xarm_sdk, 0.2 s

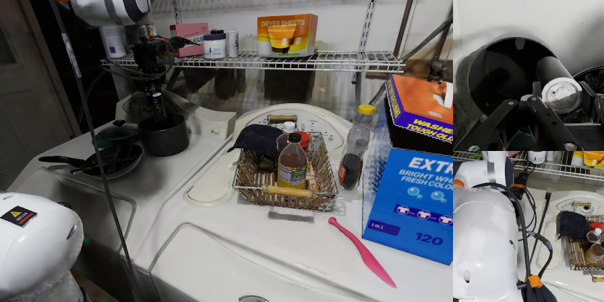R 543 235 225, 0 -1 -100, -100 -9 0, 41. Camera -18 -371 463, 74 45 -51, 49 -87 -6
arm.set_servo_cartesian([543.4, 235.0, 224.9, -179.9, -0.5, -85.1])
arm.set_gripper_position(411)

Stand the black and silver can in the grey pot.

arm.set_servo_cartesian([592.7, 239.0, 207.7, -180.8, -2.3, -84.9])
arm.set_gripper_position(4)
